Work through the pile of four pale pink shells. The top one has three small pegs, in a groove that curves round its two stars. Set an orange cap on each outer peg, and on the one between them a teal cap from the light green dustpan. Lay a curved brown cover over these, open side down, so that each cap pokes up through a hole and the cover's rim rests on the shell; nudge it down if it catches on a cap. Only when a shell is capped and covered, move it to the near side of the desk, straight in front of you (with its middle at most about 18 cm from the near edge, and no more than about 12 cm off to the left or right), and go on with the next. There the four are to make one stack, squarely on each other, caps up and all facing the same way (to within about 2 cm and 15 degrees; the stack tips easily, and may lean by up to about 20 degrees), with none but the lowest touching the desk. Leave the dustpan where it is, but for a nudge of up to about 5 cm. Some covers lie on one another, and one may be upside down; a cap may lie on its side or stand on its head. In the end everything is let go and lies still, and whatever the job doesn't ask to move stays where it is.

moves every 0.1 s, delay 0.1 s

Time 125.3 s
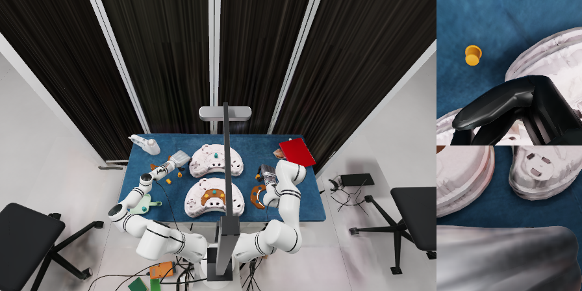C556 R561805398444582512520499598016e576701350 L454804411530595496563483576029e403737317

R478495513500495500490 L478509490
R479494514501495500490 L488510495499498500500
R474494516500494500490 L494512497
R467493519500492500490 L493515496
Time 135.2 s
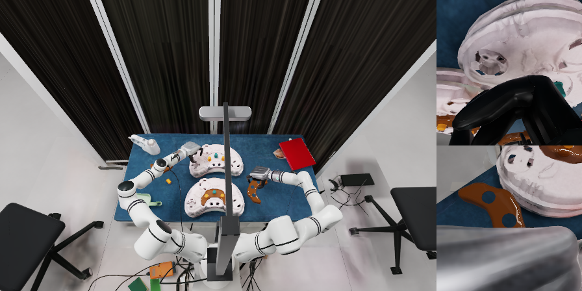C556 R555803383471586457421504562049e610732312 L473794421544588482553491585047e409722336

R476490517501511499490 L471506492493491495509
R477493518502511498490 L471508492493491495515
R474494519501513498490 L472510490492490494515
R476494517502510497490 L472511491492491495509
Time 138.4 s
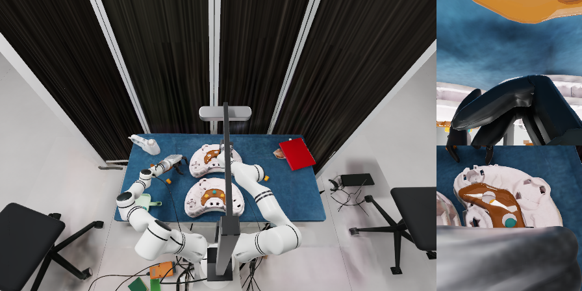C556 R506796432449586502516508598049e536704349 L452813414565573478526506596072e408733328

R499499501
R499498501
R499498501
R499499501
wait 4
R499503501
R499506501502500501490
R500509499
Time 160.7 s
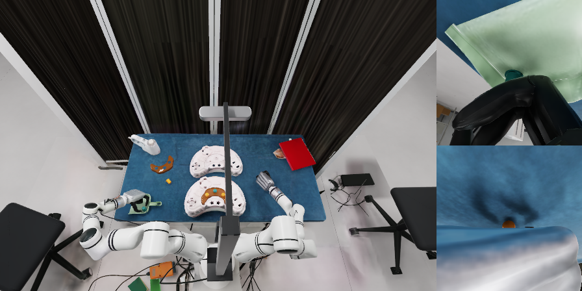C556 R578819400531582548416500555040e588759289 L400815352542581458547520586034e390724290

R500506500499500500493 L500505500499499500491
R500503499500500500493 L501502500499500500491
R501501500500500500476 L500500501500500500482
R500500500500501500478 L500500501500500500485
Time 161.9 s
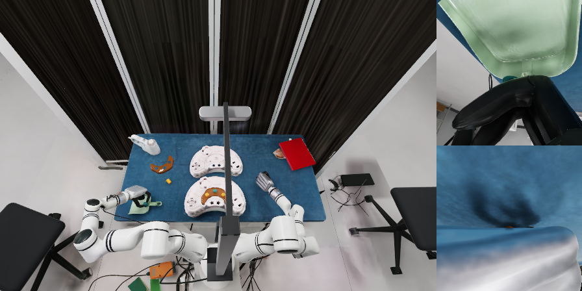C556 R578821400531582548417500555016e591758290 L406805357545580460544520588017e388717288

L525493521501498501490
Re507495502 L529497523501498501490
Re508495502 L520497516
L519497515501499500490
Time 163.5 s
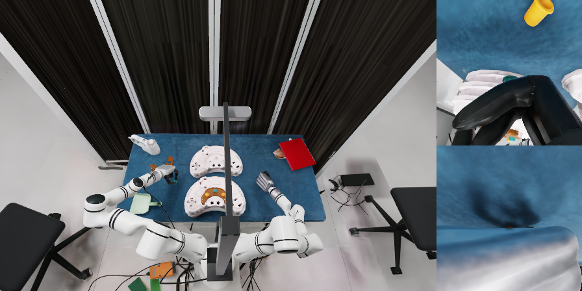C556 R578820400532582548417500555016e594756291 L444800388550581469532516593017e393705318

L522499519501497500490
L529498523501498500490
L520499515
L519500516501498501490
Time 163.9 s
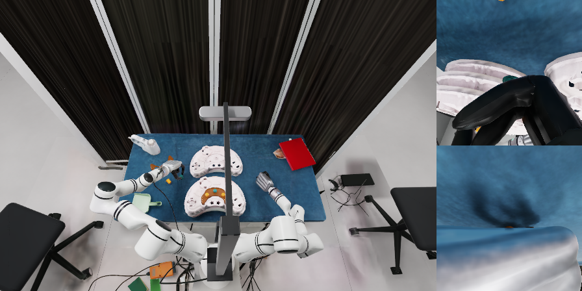C556 R578820400532582548417500555016e594756291 L452799394551581471529515594017e398703328

Re505496503 L522501520501497500490
Re505496503 L530500523501498500490
L519500516e521496520
L520500516501498500490
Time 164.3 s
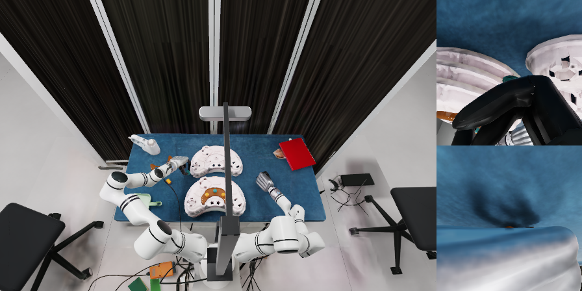C556 R578820400532582548417500555016e595755292 L461799402552581474526515596017e407701337

L522502521
L530501523501498500490
L520500516
L520501516501498500490
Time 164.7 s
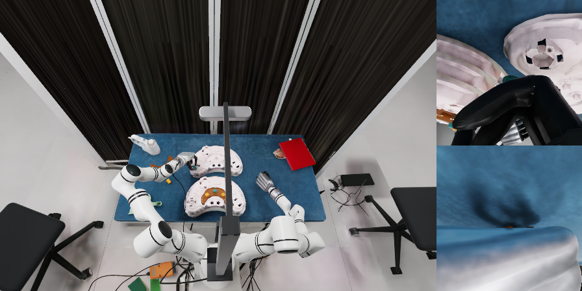C556 R578820400531582548417500555016e595755292 L472800410553581476523513596017e418701346

L522502521501497500490
L530501523501498500490
L520500515
L520500515501498500490
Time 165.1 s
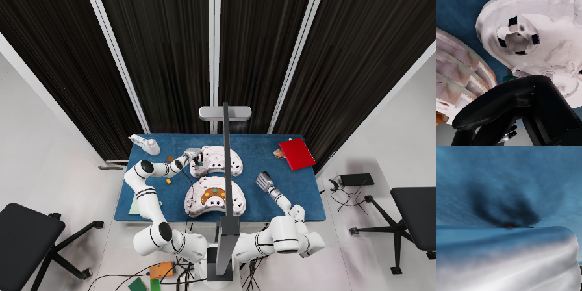C556 R578820400532582548417500555016e596754292 L481800417554581479520512597017e430702351

Re505496503 L523502520500497500490
Re505496503 L530501524501498500490
L520500516
L519501514501498500490
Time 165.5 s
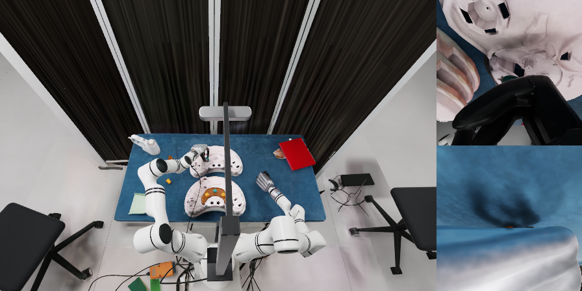C556 R578820400532582548417500555016e597754292 L490800425555582481517512598017e442703354

L519501517
L522500516501499500490
L517500513
L513501510500499500490
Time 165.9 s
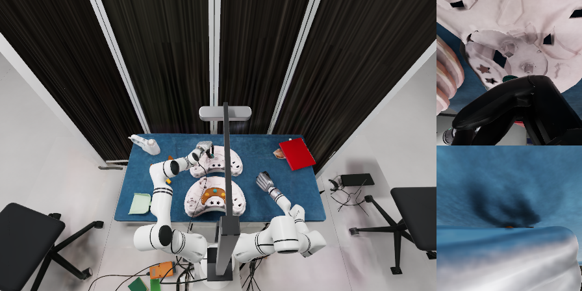C556 R578821400532582548417500555016e597754292 L497801431556581483514511598017e452706354

L508501507
L505504504
L504506503
L504507502500499500490
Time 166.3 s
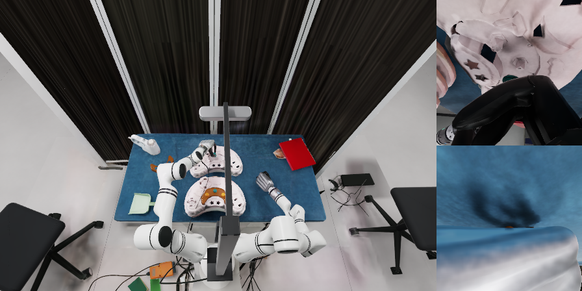C556 R578820400532582548417500555016e597754292 L499802433556581484513511599017e458708354

L504507502
L504507502
L503506502
L503504502
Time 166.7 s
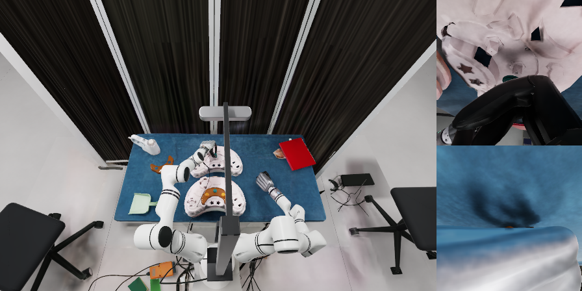C556 R578820400532582548417500555016e597753293 L500805434556582484512511599017e462712353

Re504497503 L502502501
Re504497503
hold
hold
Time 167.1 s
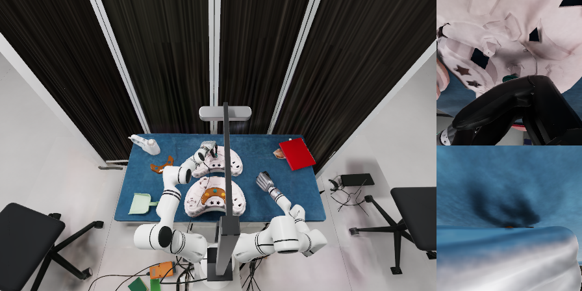C556 R578820400532582548417500555016e598753293 L501805434556582484512511599017e463713352

hold
hold
R499489500498500502490 L501502501498499500490
R498477500497501504490 L501504501496499500490
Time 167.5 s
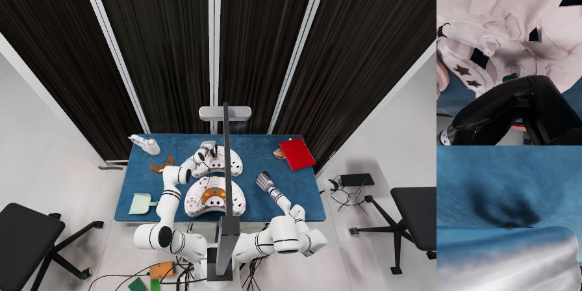C556 R578820400531583547417500555016e599752293 L501805434557581484511512599017e463714352

R487477501493501507490 L501506501497502502490
R476485500488501511490 L500507500499503503490
R468490501486499511490 L499506499500502503490
R467494501485498511490 L499504499
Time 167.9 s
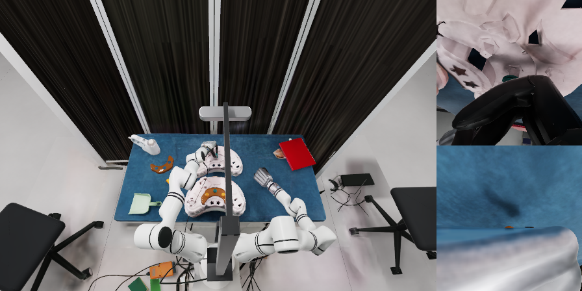C556 R569812400517593532418495557016e606744297 L502807435556580481511516598017e468719350

R468496501486498511490 L498502500500501501519
R468495501486499511490 L499500500500501500519
R467496501486499512490 L499500500500500500513
R467495501486498512490 L499499501500499499505
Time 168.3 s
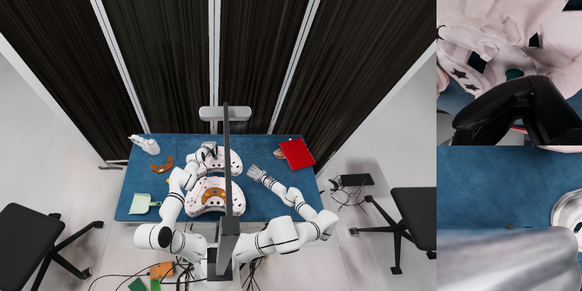C556 R555810401499599512419492558016e609735310 L502808435556581480512516598023e468718350

R469496501485498511490 L497488501501501502500
R470496502486499511490 L495477501502502503500
R472497502488499510490e488490526 L486479501505503504500
R475497501489499509490 L472489499506504507500
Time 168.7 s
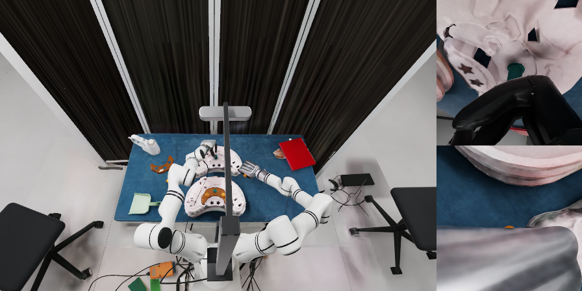C556 R544809401483598493420490559016e607729322 L499803435549585481515513598023e466712351

R479498501492498507490 L472494498504502505500
R479498503492500507490 L471496500506504507505
R479498506491503508490 L468500499506506508505
R479497506492504508490 L467502498506505507500
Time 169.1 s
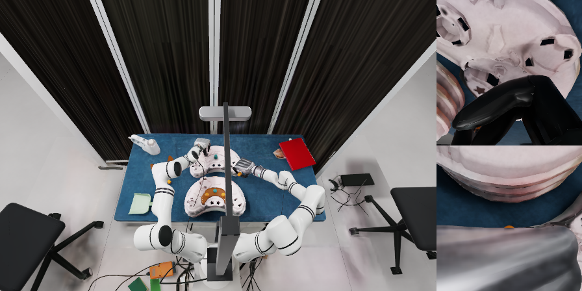C556 R534808402469593478422489562016e601727330 L484802434536592486522506597024e450706354

R483498509494507507490 L466501499506505509500
R486498512494509506490 L466501498506505509500e475500497
R488497513495510506490 L467501499506506509500
R489497514496511505490 L466502499506506509505
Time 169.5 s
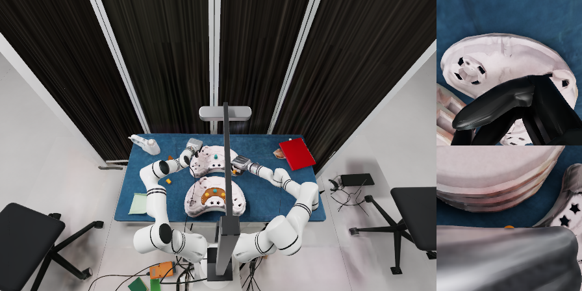C556 R528806407458587475431488571016e597728333 L470803434522597492530501595025e438707353

R489498514495512505490 L465501499507506509505
R488497513495511506490 L466501499507505509500
R488497513495511506490 L466501499506505509500
R489497514495512505490 L466501498506506510500
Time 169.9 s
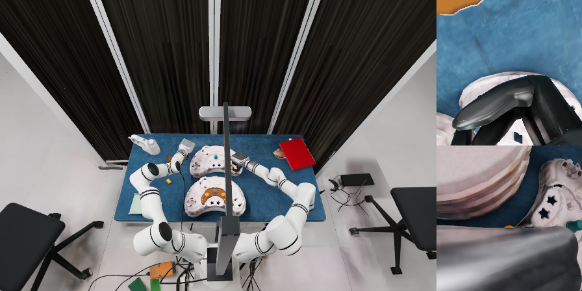C556 R523805412448582477445488583016e594732333 L456804433508600499538497592026e428709350

R490497514496512505490 L465501499507506509500
R487496514495512506490 L467502494508506510505
R486497516494514507490 L466503488508507512505e482504490
R489498512496511505490 L477502489505505509505
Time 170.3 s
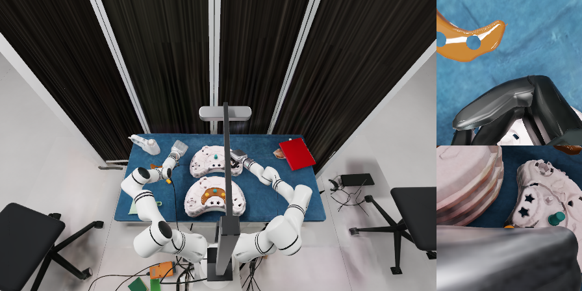C556 R519804419438576482462491592016e589737333 L442805431493599510548494588027e420712346

R489499513496511505490 L483503482506505509505
R488498517494514506490 L487502474509508512500
R490498512496510505490 L490505476505506508500
R490498511496510505490 L494503475505505507500
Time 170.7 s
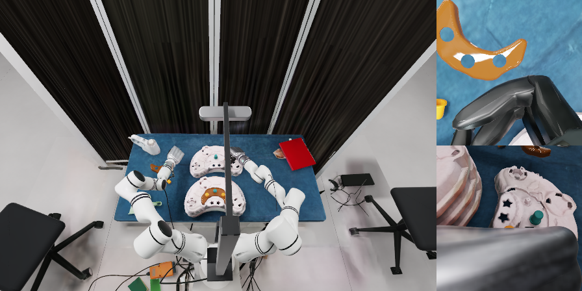C556 R515803425430571488477494597016e581743333 L436807422481596519556495583028e415714343

R490499515494513505490e478505506 L493500471508507511500
R489498512496510505490e482500507 L495505472505505508500
R494507507498505502490 L496505472505505508505
R498516504497504502490 L495502469508507511505
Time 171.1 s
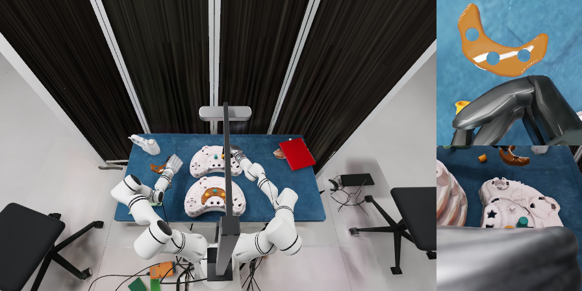C556 R512803430424565495492498600016e574745334 L433807412469590531564495577028e412717340

R497514502498503502490 L496505472505505508505
R497506500 L496504476504504506505
R498501499 L496501480505505507505
L496504479504504506500
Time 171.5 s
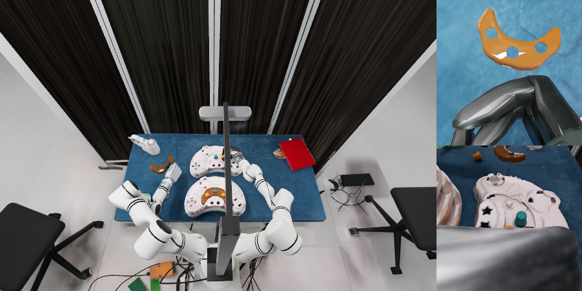C556 R511807430423564496494500600016e571746334 L431809401462583540570498571030e409722336

L498502484504503505500
Re503495504 L498501488503502504500
Re504494504 L499503493502501502500
R501500500501498498490 L499505496502501502500
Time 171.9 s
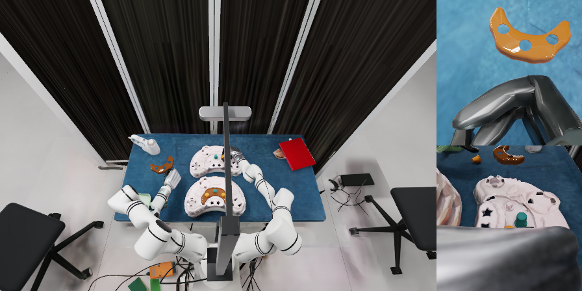C556 R511807430422563496495501600016e571746334 L430810397459580545572499569030e408725334

L500505497502501502500
L499505497501501502500
L499505497501501502500
L499505497502501502500
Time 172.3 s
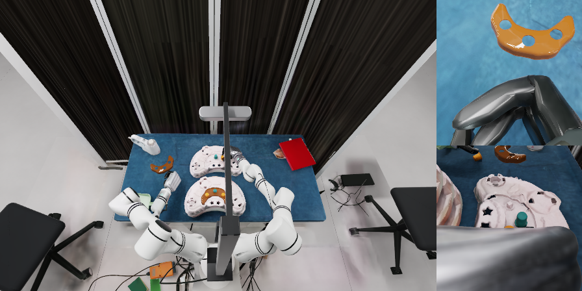C556 R511807430423564495494500600016e572745335 L430813395457578546574500568030e409729332

L500503498
hold
hold
hold
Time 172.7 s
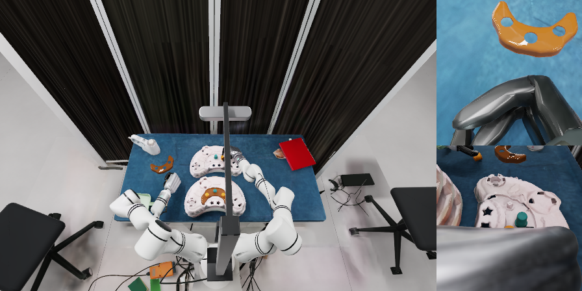C556 R511807430423564495494500600016e572745335 L430814394457577547574500567030e409730331

hold
R501502501500500503490 L501504501
R502502501499500506490 L501510501
R502504500499501509490 L501513500
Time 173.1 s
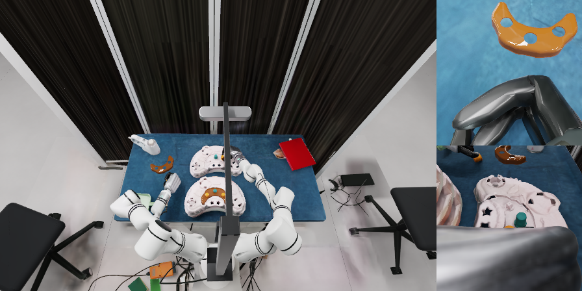C556 R511807430421562495494500600016e572745335 L430815394457576548574500567030e409732331

R503504500499500511490 L500512500
R502507498499500508490 L500511500
R502506500 L500510500
R498504499500500501504 L500506499499500500495
